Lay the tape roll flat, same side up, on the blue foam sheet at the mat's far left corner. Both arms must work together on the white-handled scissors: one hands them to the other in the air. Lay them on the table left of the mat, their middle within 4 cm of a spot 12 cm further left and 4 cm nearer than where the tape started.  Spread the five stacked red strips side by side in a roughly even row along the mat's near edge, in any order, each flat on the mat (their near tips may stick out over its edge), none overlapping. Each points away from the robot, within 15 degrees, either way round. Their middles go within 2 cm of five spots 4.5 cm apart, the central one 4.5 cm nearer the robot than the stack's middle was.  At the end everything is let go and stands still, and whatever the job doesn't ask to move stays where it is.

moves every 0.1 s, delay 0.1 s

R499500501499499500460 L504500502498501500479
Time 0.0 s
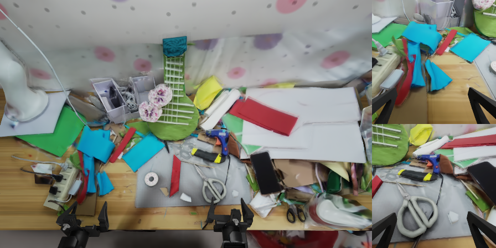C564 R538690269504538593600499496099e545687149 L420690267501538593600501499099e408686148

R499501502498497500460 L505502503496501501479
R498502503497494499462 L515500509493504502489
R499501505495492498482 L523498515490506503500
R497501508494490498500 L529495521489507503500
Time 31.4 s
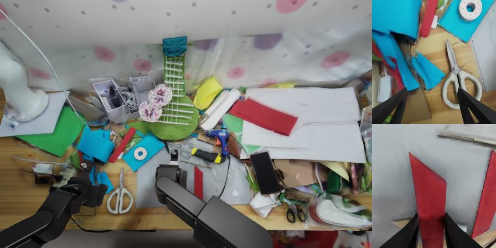C564 R492708284511599499599489492032e537629240 L425687281510591540597500476069e365615219

R499508498
R503506499500501499514
R504505499500501499510
R502504498499500500506
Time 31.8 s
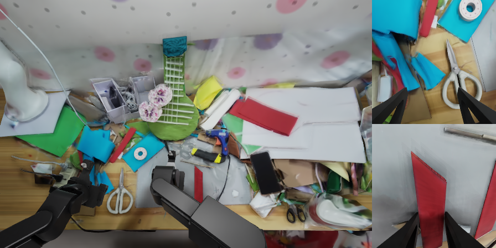C564 R491708284513599499599487493042e534629240 L425687281510591540597500476069e365615219

R502504498
R503505498
R503505498
R502504498
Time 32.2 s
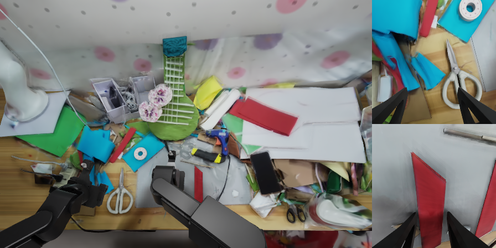C564 R491708284513599499599487492042e534629240 L425687281510591540597500476069e365615219

R501504499
R500504498500500500484
R501504498500501500484
R500504497499500500492
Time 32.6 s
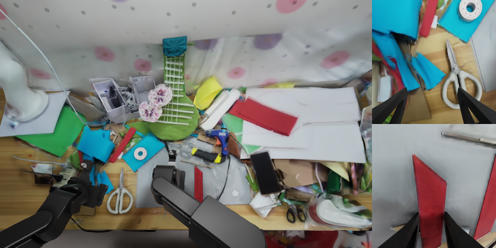C564 R492708285513599500599487492032e534629240 L425687281510591540597500476069e365615219

R499504496499500500494
R500504497499500500494
R499504496499500500494
R499498497499500500504
R499491497
R496489498
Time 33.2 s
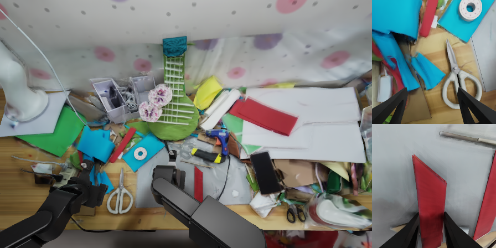C564 R492708284513599498599487491032e534629240 L425687281510591540597500476069e365615219

R493487502
R484488504501499501500
R473487505502499502500
R463487507502499503500
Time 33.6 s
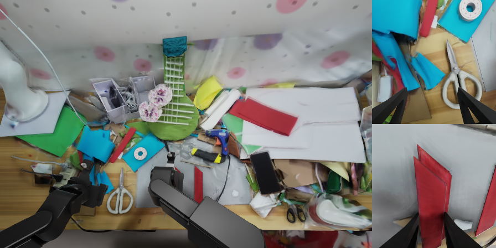C564 R487708282513599497599487492032e531629240 L425687281510591540597500476069e365615219

R465489509502500503500
R473490511502501503500
R488491510
R490492508
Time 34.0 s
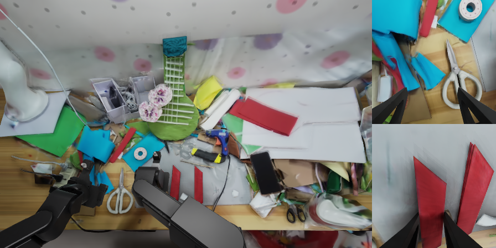C564 R476707283510599498599490494032e522629240 L425687281510591540597500476069e365615219

R488493507
R484493506501501502500
R483492505501500503500
R488494505
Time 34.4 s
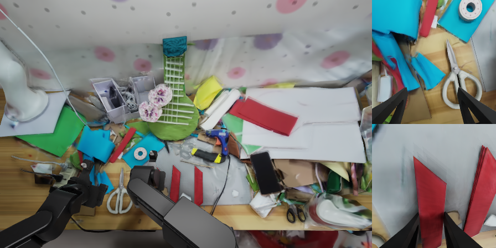C564 R472707284509600499599491493032e518629240 L425687281510591540597500476069e365615219

R492495505
R493494505
R492494504
R491495504
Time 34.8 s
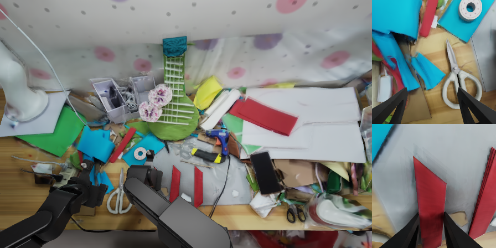C564 R470707285509600499599491493032e514629239 L425687281510591540597500476069e365615219

R491495504
R493494504
R496494504
R498494504
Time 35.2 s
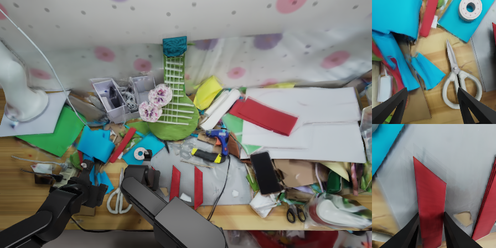C564 R469707285509600500599491493032e513629239 L425687281510591540597500476069e365615219

R497493504
R497493504
R498496503
R498496502
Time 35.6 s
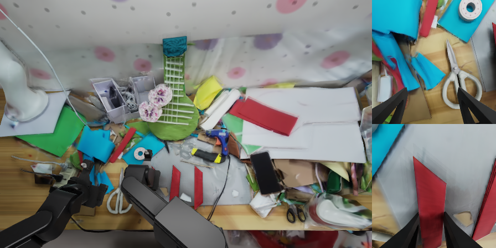C564 R468707285508600499599491493032e513629239 L425687281510591540597500476069e365615219

R499496502
R499497502
R499497502
R499497502
R499498501
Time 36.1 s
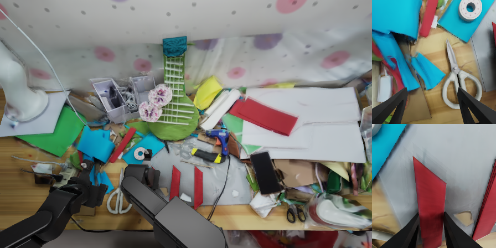C564 R468706285508600499599492492032e513629239 L425687281510591540597500476069e365615219

hold
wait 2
R506500501
R512500502
R524500504
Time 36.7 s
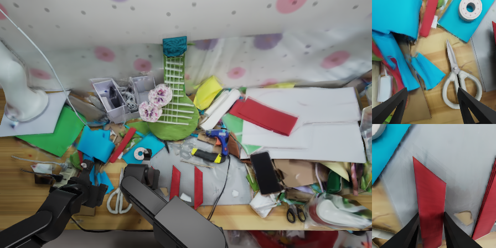C564 R468706285508600500600492494032e515628240 L425687281510591540597500476069e365615219

R537501507
R535501507
R524500504
R508504500
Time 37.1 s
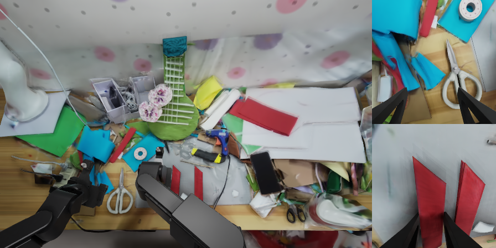C564 R481707288509600500599491491032e523629240 L425687281510591540597500476069e365615219

R501508499
R501510498
R502511497
R502508497499501500514
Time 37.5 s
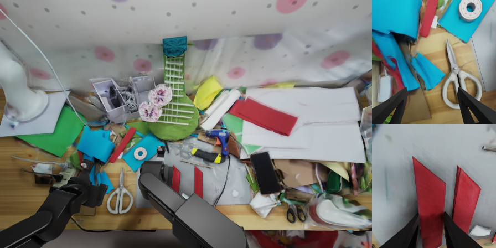C564 R480707289508600501599492493032e524629240 L425687281510591540597500476069e365615219

R503508496499501500509
R503508495498500500505
R503508494
R504508495
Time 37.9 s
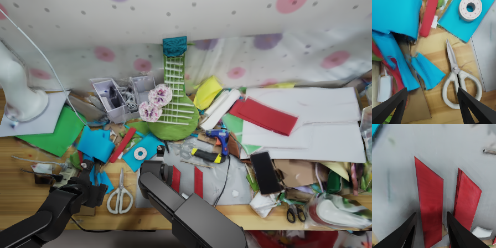C564 R480707289507600502600493493041e524629240 L425687281510591540597500476069e365615219

R504508495
R504503495
R503496496
R506491498
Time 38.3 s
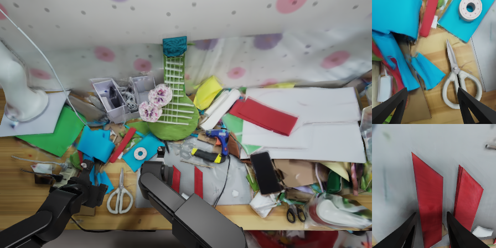C564 R480707288508600499599492492041e525629240 L425687281510591540597500476069e365615219

R510489499
R516493498
R517493498
R515494498
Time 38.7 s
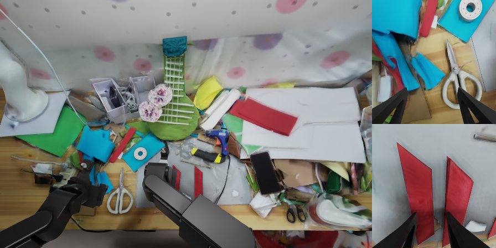C564 R485706285507600499599493492041e530629240 L425687281510591540597500476069e365615219

R512494499
R509495499
R507496500
R507497500
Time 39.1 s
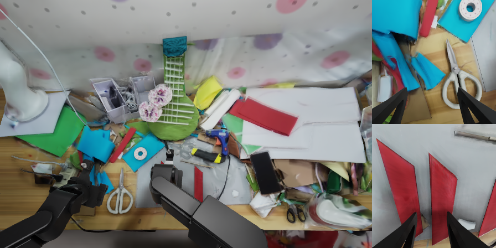C564 R488706284507600499599493492041e536629240 L425687281510591540597500476069e365615219

R508498500
R510499500
R509500500
R505499501
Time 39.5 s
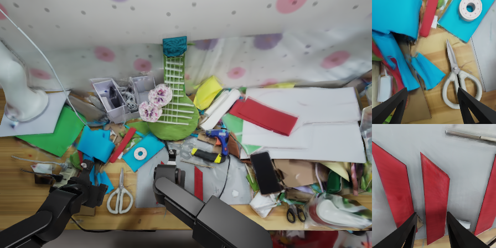C564 R491705284507600499599493492041e538629240 L425687281510591540597500476069e365615219

R502497501
R501497501
R501498501
R502498502
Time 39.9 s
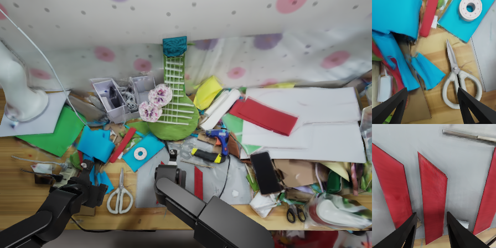C564 R491705284507600499599493492041e539629240 L425687281510591540597500476069e365615219

R503498502
R502498502
R502499501
hold
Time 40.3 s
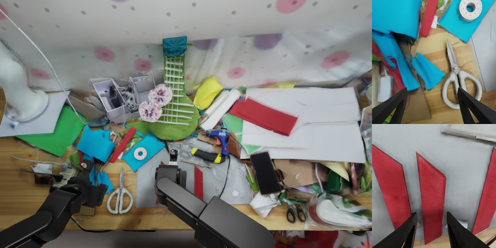C564 R492705284507600499599493493041e539629240 L425687281510591540597500476069e365615219

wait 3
R500504501
R500507502
R500507502
R500507501
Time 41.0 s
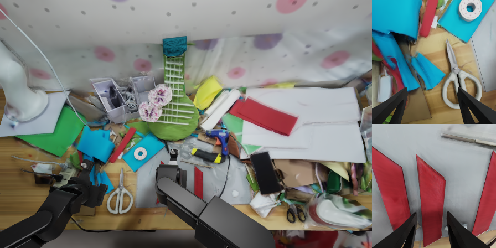C564 R493706285507600500599493493041e539629240 L425687281510591540597500476069e365615219

R497509498
R496510496
R496510495
R496510496
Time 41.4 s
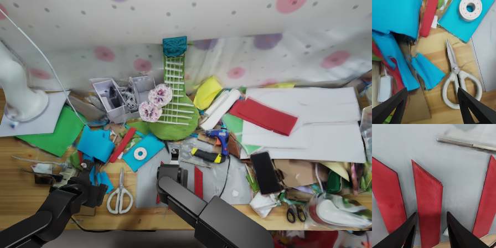C564 R493708285508600500599492493041e538630239 L425687281510591540597500476069e365615219

R496507497
R496506497
R496504497
R496504497
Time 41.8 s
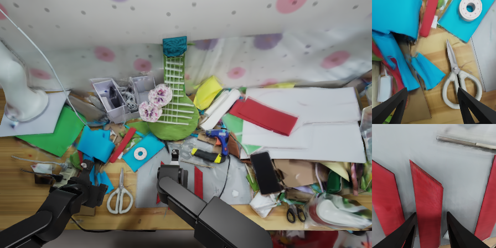C564 R493709286508600500599492493041e538630239 L425687281510591540597500476069e365615219

R495504497
R495504497
R496503497
R497503497
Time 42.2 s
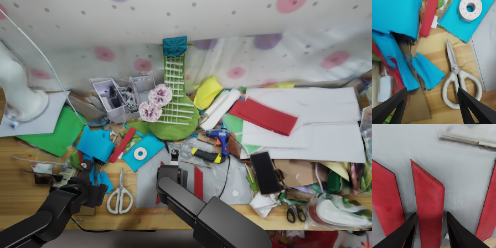C564 R493709285508600500599492493041e537631239 L425687281510591540597500476069e365615219

R498503497
R498503497499500501485
R497503497500500501485
R499503498500501500492
R499503497499500500494
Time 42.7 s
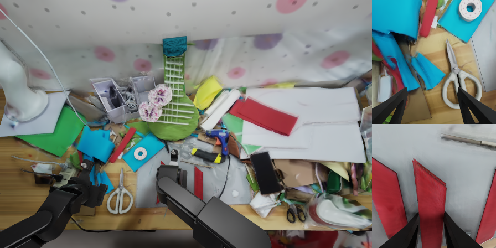C564 R492709285507600500599493492032e537631239 L425687281510591540597500476069e365615219

R499502497499500500494
R499502498500500500494
R499496498500500500504
R499490498
R497487499
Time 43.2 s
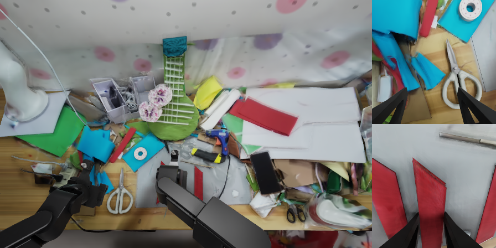C564 R491709284507600499599493492032e537631239 L425687281510591540597500476069e365615219

R495485504
R485484508
R476484509
R465484510
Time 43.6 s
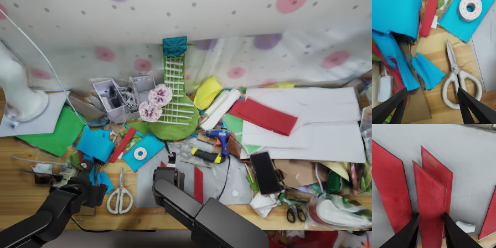C564 R486708282507600497599493492032e533631239 L425687281510591540597500476069e365615219

R468485513
R477487515
R485489515
R489489515
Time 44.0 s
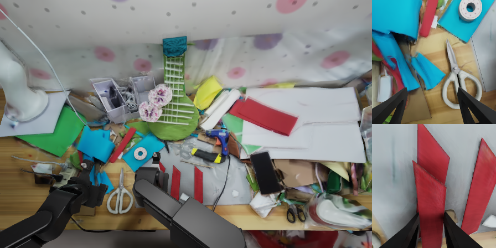C564 R474708282506600497600493493032e522630240 L425687281510591540597500476069e365615219

R491489514
R493488514
R495488513
R496488513
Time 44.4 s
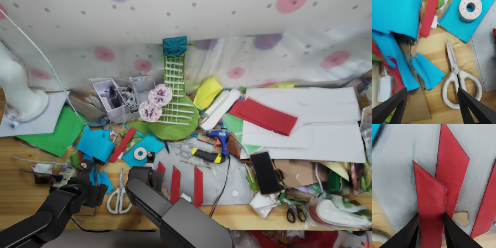C564 R470708283507600497599493493032e516630239 L425687281510591540597500476069e365615219

R498488513
R497489513
R496489513
R496490512
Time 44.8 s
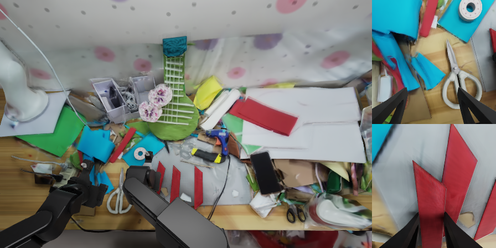C564 R467709284507600498599493493032e513630239 L425687281510591540597500476069e365615219

R498490511
R501489510
R503489510
R502489510
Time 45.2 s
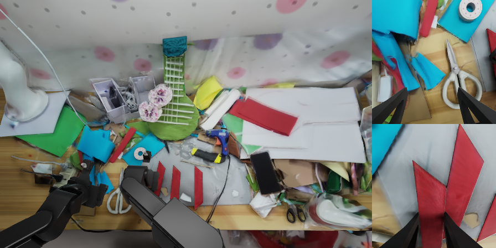C564 R467709284507600498599493493032e512629239 L425687281510591540597500476069e365615219

R502489510
R502489510
R502490510
R502493507
R502498503
hold
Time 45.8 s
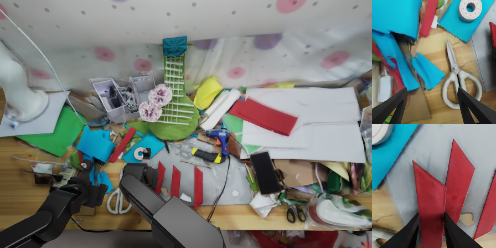C564 R467706286507600500599493492032e512628239 L425687281510591540597500476069e365615219

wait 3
R504500501500502500500
R508500502500503500500
R516500505500506500500
R523500507499509501500
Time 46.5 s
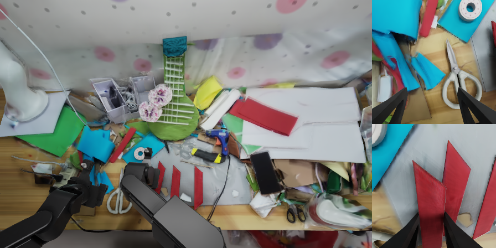C564 R470706287508600500599492488032e513628239 L425687281510591540597500476069e365615219

R519500507500508501500
R512499505500506501500
R503502501
R500506500
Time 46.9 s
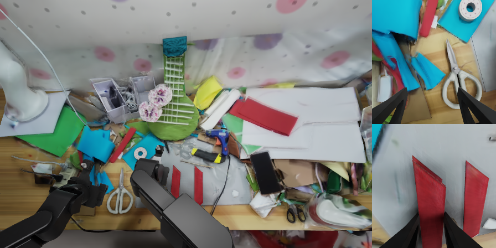C564 R476706289508600499598492480032e516628240 L425687281510591540597500476069e365615219

R500508499
R499509497
R496506496499500501522
R495504495499500501522
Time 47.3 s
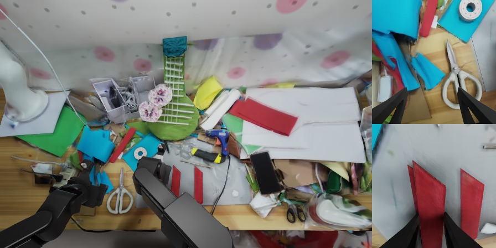C564 R477707291508600500597492479038e516628240 L425687281510591540597500476069e365615219

R495504495499499501514
R495504495
R495504495
R495504495
R496505495
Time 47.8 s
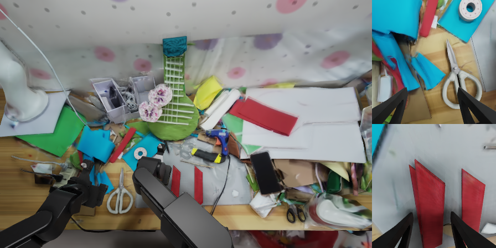C564 R477707291508600500598492479052e516629240 L425687281510591540597500476069e365615219

R499504502499500501500
R501502508500500502500
R504500512
R505499509
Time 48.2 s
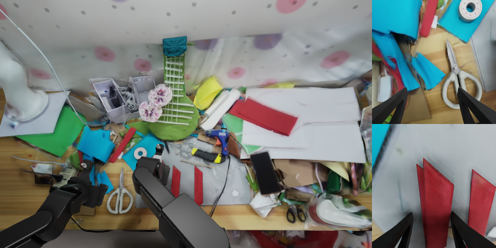C564 R475709292505600499598495481052e514629239 L425687281510591540597500476069e365615219

R504497510501502500500
R503496511501501501500
R504496513
R506497514502501501500
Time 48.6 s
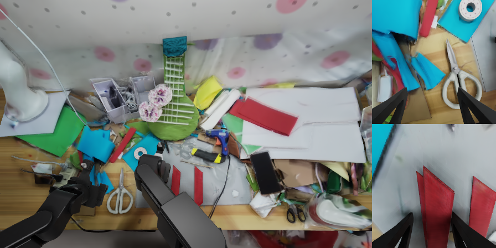C564 R476709293504600498598495479052e512628239 L425687281510591540597500476069e365615219

R500500500500500500500
R500500500500500500500
R494499503502495502500
R501500502
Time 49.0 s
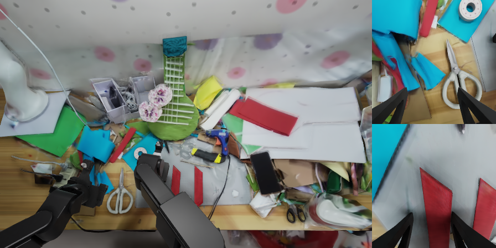C564 R473709294501600499599499483052e512628239 L425687281510591540597500476069e365615219

R503500501
R503500501
R503500500
R503502500500499499500
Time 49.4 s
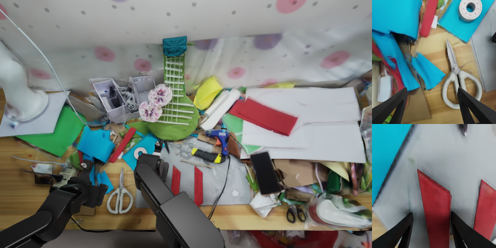C564 R473709294501600500598499483052e512628239 L425687281510591540597500476069e365615219

R504504501501498499500
R504504501501500499473
R504503500500500499473
R505502500500500499485
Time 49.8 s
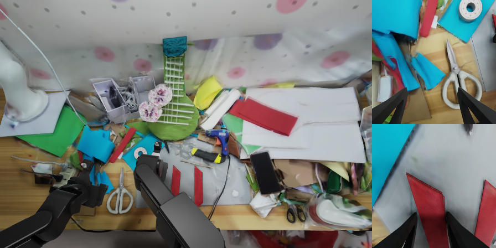C564 R473709294501600500599499484034e512629239 L425687281510591540597500476069e365615219

R504501501500500499491
R504502501500500499491
R504501501500501499491
R504498500
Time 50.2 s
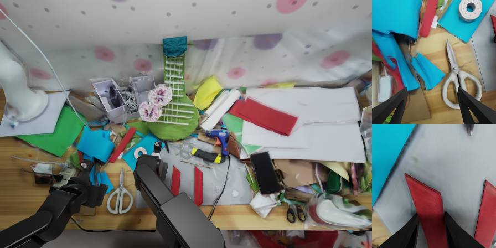C564 R473709294501600500599499484034e512629239 L425687281510591540597500476069e365615219

R504495501
R503492501
R501489502
R498488503
